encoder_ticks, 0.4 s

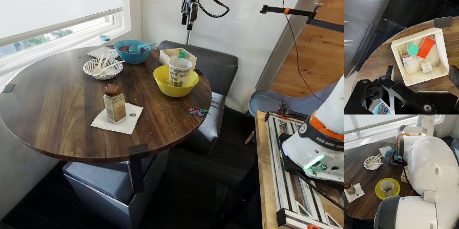R joints -16 17 -13 -98 5 115 -63, 569 -297 174, 0 0 -100, -53 85 0, 88. Camera 365 513 371, 19 -73 -66, -93 -34 11
1868,2236,1895,935,2104,3355,1327,88

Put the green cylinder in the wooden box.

1868,2234,1895,931,2104,3355,1327,88
